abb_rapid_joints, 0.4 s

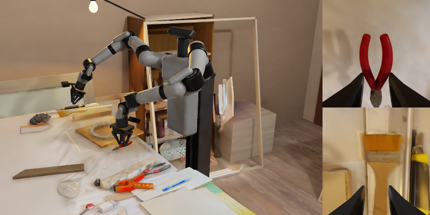R joints -15 107 -31 -98 91 31 -7, 395 -586 83, 40 -16 -90, -17 -98 9, 29. L joints -68 40 -80 -104 -26 -14 -69, 424 45 58, 0 0 -100, -28 96 0, 32. Torso joints 704. Base. Camera 1196 1407 805, -55 -76 -34, -81 59 0
T_ROB_R: MoveAbsJ [-15.3,107.4,-30.5,-98.3,90.7,31.0,-7.2], vmax, fine, tool0;
T_ROB_R: g_MoveTo 29.4;
T_ROB_L: MoveAbsJ [-68.5,40.1,-79.9,-104.4,-26.1,-14.2,-68.7], vmax, fine, tool0;
T_ROB_L: g_MoveTo 31.9;
Set_torso [703.7];
Set_base [0.0,0.0,0.0];

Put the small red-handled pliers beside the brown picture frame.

T_ROB_R: g_MoveTo 29.2;
T_ROB_L: MoveAbsJ [-62.9,21.2,-67.8,-74.2,-33.5,-38.8,-70.8], vmax, fine, tool0;
T_ROB_L: g_MoveTo 0.0;
